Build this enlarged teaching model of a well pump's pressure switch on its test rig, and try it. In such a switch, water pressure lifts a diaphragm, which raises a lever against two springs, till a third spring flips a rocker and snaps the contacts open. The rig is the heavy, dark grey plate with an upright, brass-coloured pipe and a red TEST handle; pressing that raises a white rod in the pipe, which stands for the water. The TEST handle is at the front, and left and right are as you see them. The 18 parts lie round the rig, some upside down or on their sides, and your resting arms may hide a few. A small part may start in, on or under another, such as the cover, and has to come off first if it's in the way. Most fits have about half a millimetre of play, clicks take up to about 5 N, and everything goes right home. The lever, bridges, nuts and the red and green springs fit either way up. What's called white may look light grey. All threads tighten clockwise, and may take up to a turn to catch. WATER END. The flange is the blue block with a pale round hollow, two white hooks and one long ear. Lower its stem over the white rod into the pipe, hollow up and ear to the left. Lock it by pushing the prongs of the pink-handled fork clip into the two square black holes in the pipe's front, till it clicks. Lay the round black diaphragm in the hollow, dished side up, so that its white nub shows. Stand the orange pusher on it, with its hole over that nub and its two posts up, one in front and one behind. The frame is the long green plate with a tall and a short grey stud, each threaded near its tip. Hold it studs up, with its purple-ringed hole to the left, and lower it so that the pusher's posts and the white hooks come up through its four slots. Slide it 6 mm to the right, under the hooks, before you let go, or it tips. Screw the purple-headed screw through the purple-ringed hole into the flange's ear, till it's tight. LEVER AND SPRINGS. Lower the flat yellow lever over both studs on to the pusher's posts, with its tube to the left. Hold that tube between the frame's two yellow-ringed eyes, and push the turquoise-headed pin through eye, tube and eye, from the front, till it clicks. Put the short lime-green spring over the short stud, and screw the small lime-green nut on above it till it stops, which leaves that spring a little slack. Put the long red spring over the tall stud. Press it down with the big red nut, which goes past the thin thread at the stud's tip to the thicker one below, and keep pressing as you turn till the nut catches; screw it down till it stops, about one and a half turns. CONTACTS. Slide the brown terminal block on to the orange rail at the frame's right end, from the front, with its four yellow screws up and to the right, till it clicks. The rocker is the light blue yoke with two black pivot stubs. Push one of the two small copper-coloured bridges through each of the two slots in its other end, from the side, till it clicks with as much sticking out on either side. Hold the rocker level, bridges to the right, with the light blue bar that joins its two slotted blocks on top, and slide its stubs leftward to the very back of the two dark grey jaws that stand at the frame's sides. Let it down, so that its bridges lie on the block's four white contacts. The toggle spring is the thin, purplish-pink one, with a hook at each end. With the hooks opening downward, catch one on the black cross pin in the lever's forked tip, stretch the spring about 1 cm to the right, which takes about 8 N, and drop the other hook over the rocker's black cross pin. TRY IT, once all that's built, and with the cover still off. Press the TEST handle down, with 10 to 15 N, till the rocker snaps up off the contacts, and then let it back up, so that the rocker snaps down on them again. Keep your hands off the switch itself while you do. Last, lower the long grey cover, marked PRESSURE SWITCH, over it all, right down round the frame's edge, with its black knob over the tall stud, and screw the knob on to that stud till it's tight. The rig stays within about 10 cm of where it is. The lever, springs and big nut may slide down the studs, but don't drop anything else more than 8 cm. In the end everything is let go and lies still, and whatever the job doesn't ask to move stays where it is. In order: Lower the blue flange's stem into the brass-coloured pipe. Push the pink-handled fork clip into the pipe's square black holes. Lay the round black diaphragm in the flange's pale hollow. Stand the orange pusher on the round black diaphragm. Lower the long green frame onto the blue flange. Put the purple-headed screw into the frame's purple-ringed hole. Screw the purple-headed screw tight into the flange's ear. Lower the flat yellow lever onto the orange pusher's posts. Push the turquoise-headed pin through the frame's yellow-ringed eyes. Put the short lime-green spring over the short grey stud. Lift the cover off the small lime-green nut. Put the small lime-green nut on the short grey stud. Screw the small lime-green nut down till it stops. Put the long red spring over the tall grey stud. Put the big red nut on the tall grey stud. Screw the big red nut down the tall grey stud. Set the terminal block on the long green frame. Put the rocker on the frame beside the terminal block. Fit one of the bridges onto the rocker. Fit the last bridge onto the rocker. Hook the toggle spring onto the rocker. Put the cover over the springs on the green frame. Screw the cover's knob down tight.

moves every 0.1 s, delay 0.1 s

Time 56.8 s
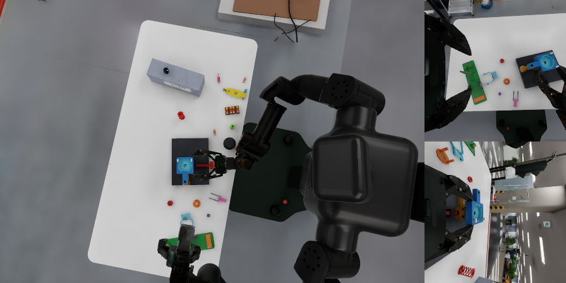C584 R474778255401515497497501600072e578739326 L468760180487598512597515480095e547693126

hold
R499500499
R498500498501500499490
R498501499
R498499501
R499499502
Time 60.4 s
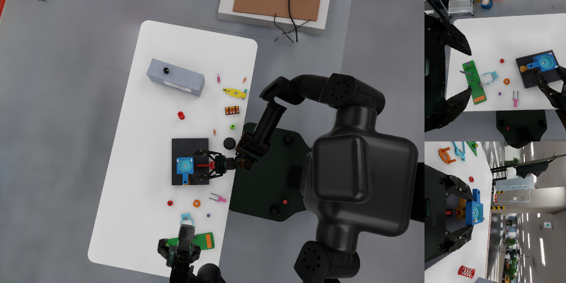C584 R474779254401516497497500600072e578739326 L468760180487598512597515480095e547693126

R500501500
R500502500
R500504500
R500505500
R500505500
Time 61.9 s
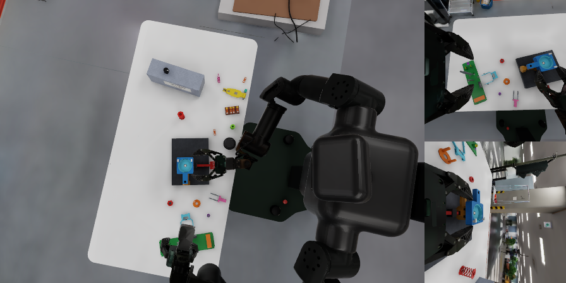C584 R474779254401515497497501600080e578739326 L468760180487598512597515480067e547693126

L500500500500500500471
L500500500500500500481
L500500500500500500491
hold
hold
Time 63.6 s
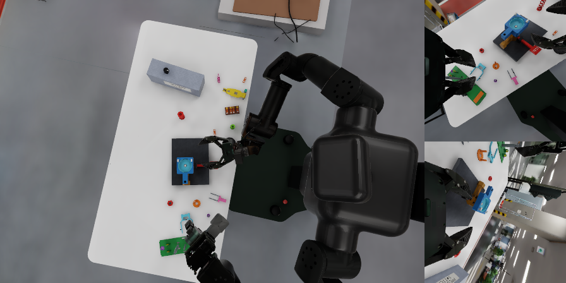C584 R482776267403520485478461589083e580727347 L483769191485598510570517431031e551690123

R503496518516492501500 L523513513497518501500
R502495519516491502500 L523513514497518501500
R503496519517491502500 L522514514497518502500
R503495520517492502500 L523514514497518501500
R503496519516491502500 L523513514497519501500
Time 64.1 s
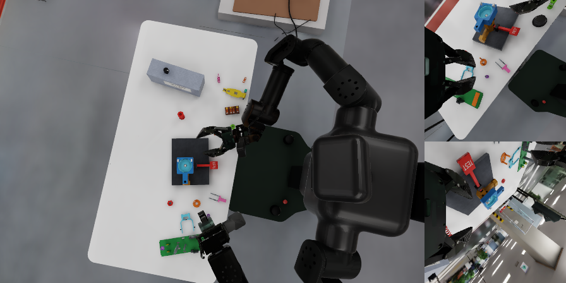C584 R483774276405523476467435569083e580716357 L493776198485598509542514410031e552693124

R502496520516491503500 L522513513496519501500
R502497521516492503500e510483514 L522513513496518501500
R503497520516491503500e511484513 L522512514497518501500
R503496521516491503500 L521512514497518501500
R502497521516492504500 L521512514497518501500
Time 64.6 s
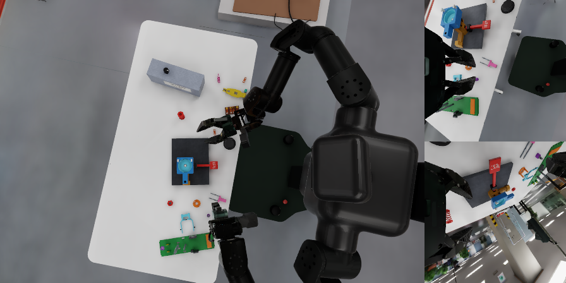C584 R484772286409525467462417540083e583707365 L504782205485599507508509401031e551698126

R501498512509496502500 L513506509498510501500
R502500511507496501500 L511505507498509501500
R503498511509494503500 L512507508498512501500
R501499516510495503500 L513507509498511500500
R501500509505497501500 L506504504499506500500
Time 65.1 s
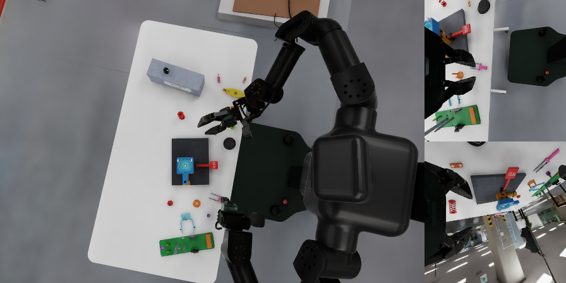C584 R485771292412527462464409519083e586701369 L511786210484599507485504401031e550703129

R500500508504498501500 L505504503499505500500
R501500508505497501500 L506504503498506501500
R501500510505498501500 L507504504499505501500
R501500509505498502500 L506503504499505500500
R501500507505497501500 L507504505499506500500
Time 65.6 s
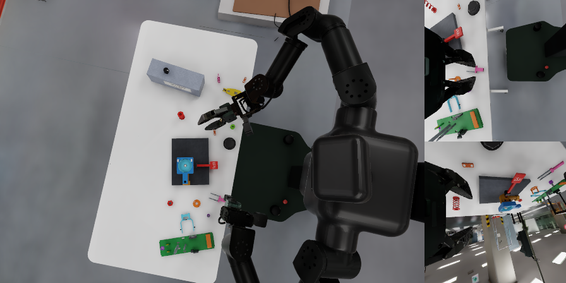C584 R485770295413528460465407511083e588698370 L513788212484598506477502403031e549706130

R501501508505498501500 L505504504499505500500
R500500507504499502500 L505503502499504500500
R501501505 L502502500
R500501504
R500501503
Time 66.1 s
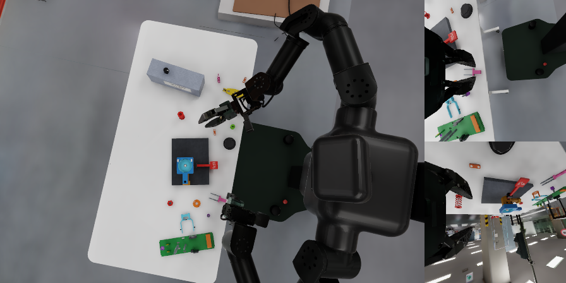C584 R486770297414528458468405503083e589696371 L516789214484599506469501405031e548708132

R500501502
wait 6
L498506501
L497512501
L498513501
L500511500
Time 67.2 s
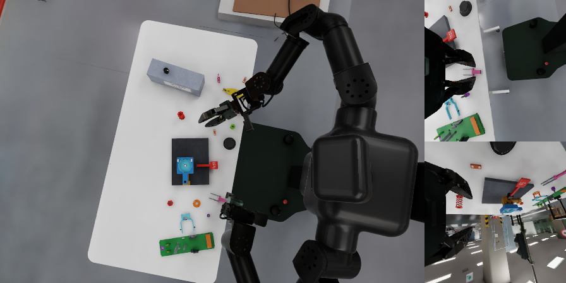C584 R486770297414528458468405503083e589696371 L515792214484598506469500405031e548709133

L500508500
L500507500
L500508500
L500509500
L500508500
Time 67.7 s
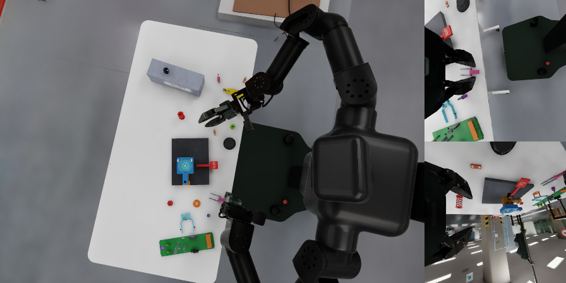C584 R486770297414528458468405503083e589696371 L514796214484598506469500405031e548711134

L501505500
L501503500
hold
hold
hold
L501501500500500500469
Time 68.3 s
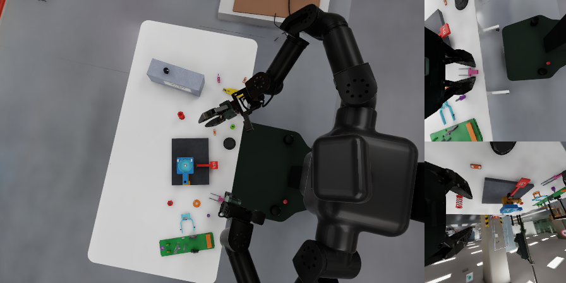C584 R486770297414528458468405503083e589696371 L514797214484599506469500405031e548712134

L501500500500500500469
L501500500500500500479
L500500500500500500488
L500500500500500500488
L500500500500500500488
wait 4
L507486496500497500490
L514473492500494500490
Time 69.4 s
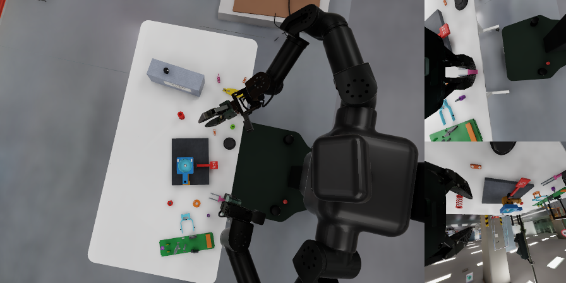C584 R486770297414528458468405503083e589696371 L515797214484599506470501405013e548712135

L508473509500490500490
L501479526500487500490
L500486528502491500490
L493490527501495501490
L487491530500495501490
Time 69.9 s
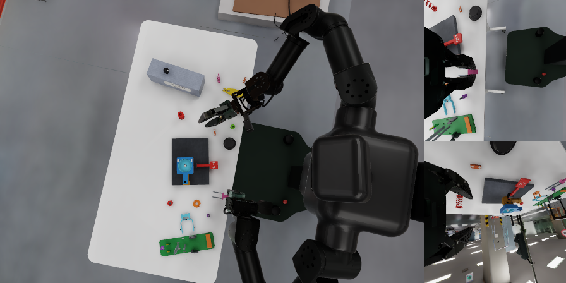C584 R486770297414528458468405503083e589696371 L518787220484599502487500401013e548716137

L486492535501494500490
L490495522501497500490
L489495522501498501490e482501518
L485495527500496501490e477502525
L483494533500496501490
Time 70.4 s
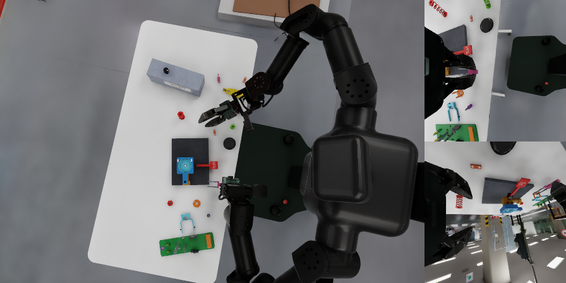C584 R486770297414528458468405503083e589696371 L512784234484599502495501400013e542723150

L489496521
L488496520500498500490
L485496525499497500490e478495525
L484495528e475491526
L486495521500499502490
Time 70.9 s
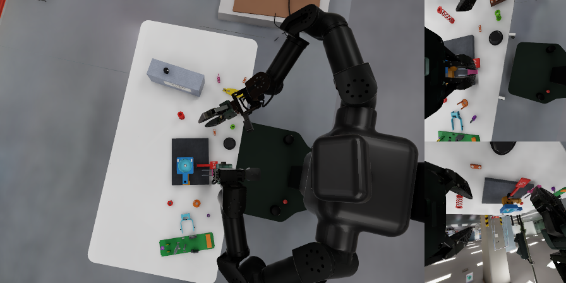C584 R486770297414528458468405503083e589696371 L506783247484599501500501400013e533725163

L487500515
L488504511500499500490
L488504508e486488507
L491502507e484485505
L490501503
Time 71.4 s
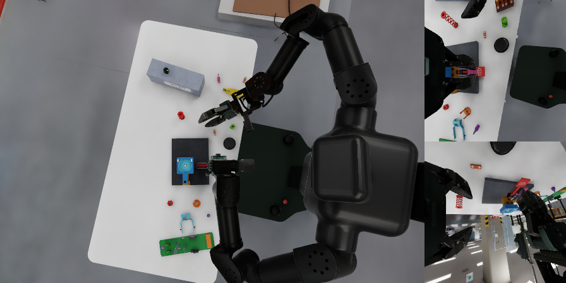C584 R486770297414528458468405503083e589696371 L501784254484599501501501400013e527722170

L491501502
L492500502
L491499501e490488500
L491499501e489486500
L491499498
